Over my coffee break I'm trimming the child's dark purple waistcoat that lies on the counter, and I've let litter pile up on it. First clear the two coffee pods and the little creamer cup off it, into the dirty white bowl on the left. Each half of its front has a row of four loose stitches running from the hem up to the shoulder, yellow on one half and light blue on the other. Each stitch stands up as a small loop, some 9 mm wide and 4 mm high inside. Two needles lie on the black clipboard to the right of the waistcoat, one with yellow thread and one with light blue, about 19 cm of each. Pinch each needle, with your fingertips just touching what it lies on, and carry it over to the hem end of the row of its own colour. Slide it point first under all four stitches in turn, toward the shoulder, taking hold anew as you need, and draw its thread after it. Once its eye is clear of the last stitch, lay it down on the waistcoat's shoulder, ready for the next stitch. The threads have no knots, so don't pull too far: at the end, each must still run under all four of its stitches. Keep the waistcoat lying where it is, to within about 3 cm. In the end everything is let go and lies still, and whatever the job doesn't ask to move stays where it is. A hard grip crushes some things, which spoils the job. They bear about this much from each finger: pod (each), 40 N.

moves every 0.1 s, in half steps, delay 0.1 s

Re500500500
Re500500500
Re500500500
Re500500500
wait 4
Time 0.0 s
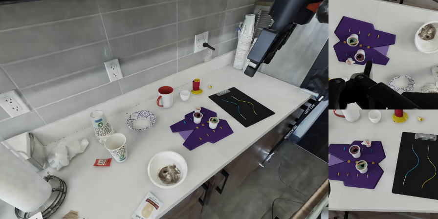C541 R558553337486598512427498431088e654499246

R501524518499504498482
R500548535496506498482
R501570553496508498486
R500560551496508498500
R501564557496510498500
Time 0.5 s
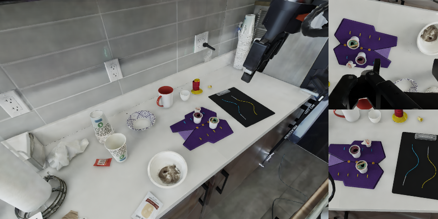C541 R558561341487599510426497433070e651497249

R503564561498510497500
R502570568498510497500
R504554555498508497500
R503558556498508497500
R503560561500510496500
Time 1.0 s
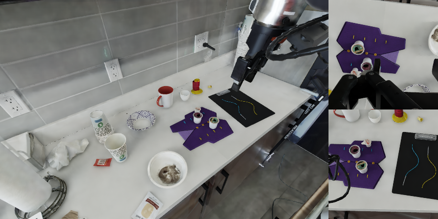C541 R558571349489599507423496437070e645494255

R504570567500510496500
R504556555500510496500
R504560558500510496500
R503562561500510496500
R501568566500512496500
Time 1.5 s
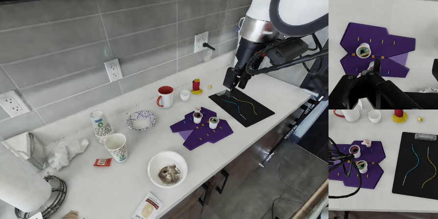C541 R558584358492600505420497441070e638491265

R503554556500510496500
R502558559498510497500
R499560563498510497500
R498564573499512494500
R498550561500510496500
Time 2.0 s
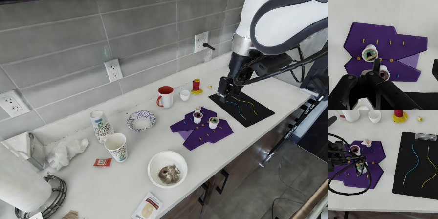C541 R559597366494600503417497445070e632490275

R496554565500510496500
R495558568500512496500
R498566575499512494500
R498552564500510496500
R496558565497510495500
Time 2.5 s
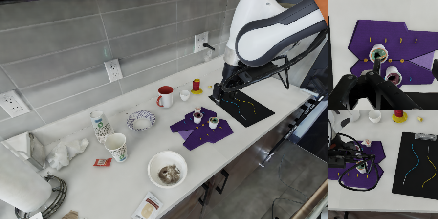C541 R559608375497600501414498450070e625491287

R496564565499512494500
R497572571499514494500
R497558559500512496500
R496564558501512497500
R496566553502514499500
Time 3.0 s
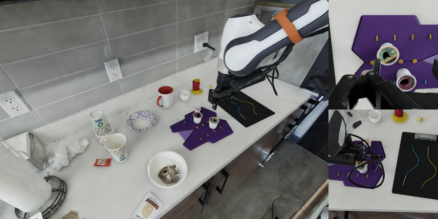C541 R559620382500600498411499455070e618494299

R497566550503516498500
R498554545503512498500
R499548538503512498500
R498540532503512498500
R499534526504512500500
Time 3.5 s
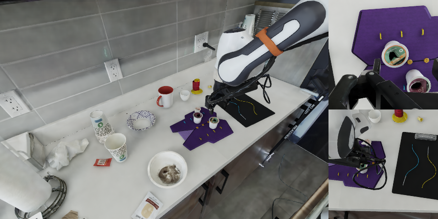C541 R559631386500600498408499462070e614498307

R498528524504510500500
R500524523504508500500
R500520521503508498500
R500518521503508498500
R500516521503508498500
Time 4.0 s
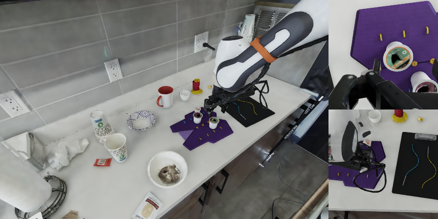C541 R559636387500600498406499465070e612500311

R499516522504506500500
R499512522504506500500
R499508519
R498502517
R498498517
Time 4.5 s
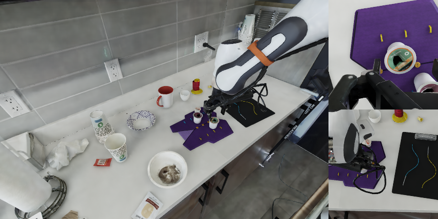C541 R559639388500600498405499468070e611501312

R498496517
R498496517
R499498514
R500500507
hold
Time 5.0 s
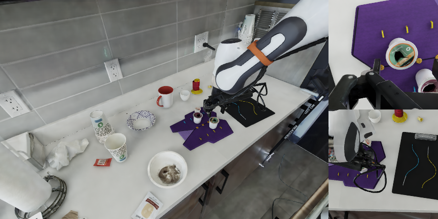C541 R559639390500600500405500469070e611501313

hold
hold
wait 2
R500518500
R500534500
R500534500
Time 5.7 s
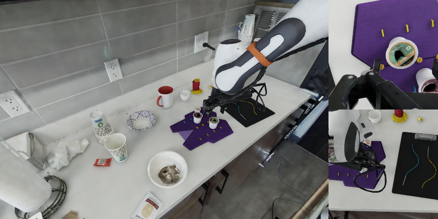C541 R559640390500600500405500469070e610502314

R500540500
R500538500
R498534501
R498528501
R498524501
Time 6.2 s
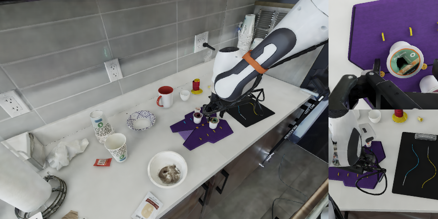C541 R559647390500600500405500469070e609504317

R499520503
R499520503
R499520503
R498518501
R498512501
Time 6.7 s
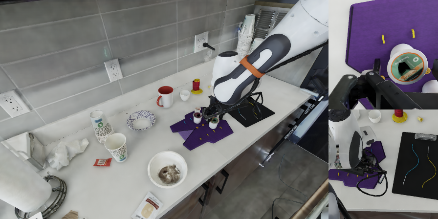C541 R559651390500600500405500469070e607506319

R498506501
hold
hold
hold
R500500500500500500460
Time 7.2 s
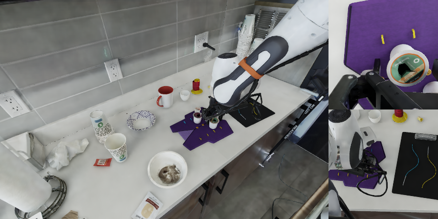C541 R558652390500600500405500469070e607507320

R502500499500500500460
R502500499500500500460
R502500499500500500460
R502500499500500500460
R502500499500500500460
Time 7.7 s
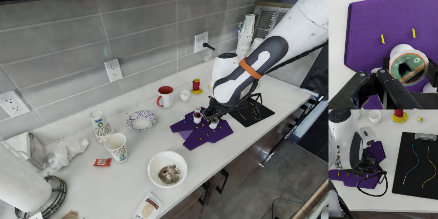C541 R558651390500600500405500469050e607506319

R502458499500500500460
R502416499
R491380484
R484356468
R466384441
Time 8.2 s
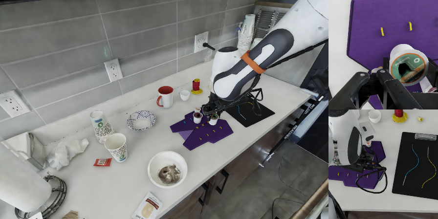C541 R557644392500600502405501469050e608504316

R453420419
R445460402
R461484414493500500490
R464494414495500499490
R463492417
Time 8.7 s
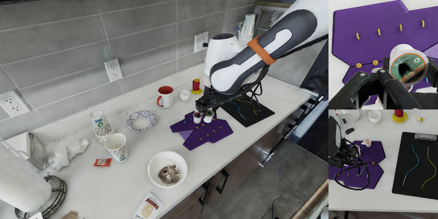C541 R546632380500600502405500468049e610498306

R456490412
R465488423
R462486423
R462486423
R456486417
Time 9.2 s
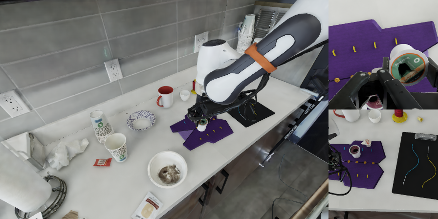C541 R537632368500600501405500469049e608498303

R468488429
R467488427
R466488425
R457488418
R466488430
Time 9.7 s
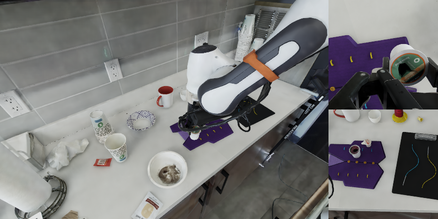C541 R528632357500600501405500469049e606498301

R465490428
R463490429
R456490424
R463490436
R457492435
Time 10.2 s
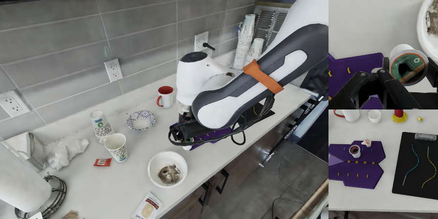C541 R519632344499600501405500469049e604498298

R455492434
R446494427
R455496438
R453512439
R453524439
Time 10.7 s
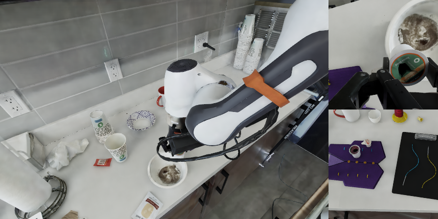C541 R509631331498600502405499469049e600499296

R451534440
R459550450
R468558465
R477560481
R486544492
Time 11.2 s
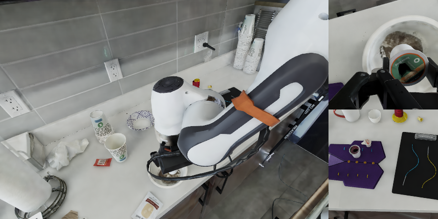C541 R503639323500600501405501469049e594502298

R489536497
R491528501
R492526502
R494524501
R493522500
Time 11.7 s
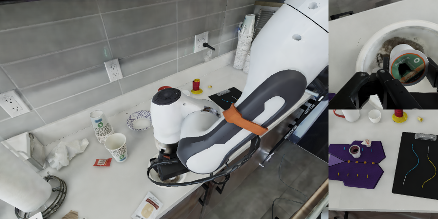C541 R502645323501600500405501469049e590505300

R493520500
R493520500
R493520500
R496514500
R496508500
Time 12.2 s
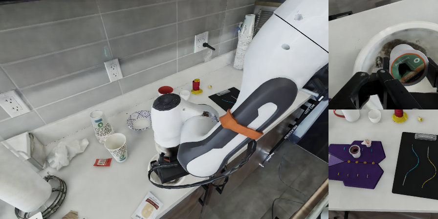C541 R502649323501600500405501469049e588507301

R496502500
R494500501
R495498499
R496500500
hold
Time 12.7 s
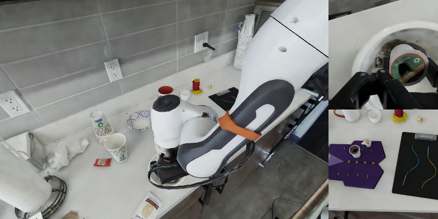C541 R502650323500600500405500469049e588507302

hold
hold
hold
R500498500500500500514
R502498499500500500513
R502496499500500500513
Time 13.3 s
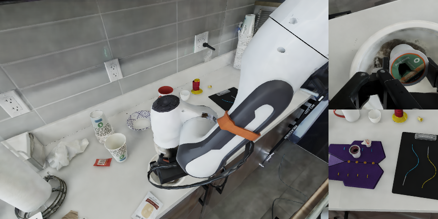C541 R501650323500600500405500469056e588508302

R502494499500500500505
R502456499
R502418499
R518398527499500498508
R537388548497500499508
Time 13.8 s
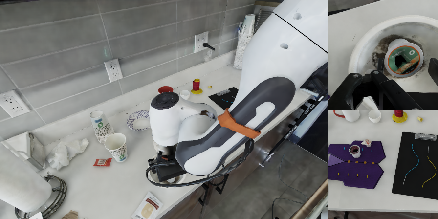C541 R500644325500600502405500470064e590506301

R554416568496498498506
R564448578496496498500
R569478578495496499500
R557494550494496497500
R556498548494496497500
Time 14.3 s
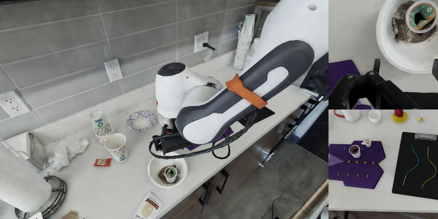C541 R506634339499600503404500471070e597502300

R552496550495496499500
R556494560495496499500
R549494548495496499500
R549492552495496499500
R547492556496496500500
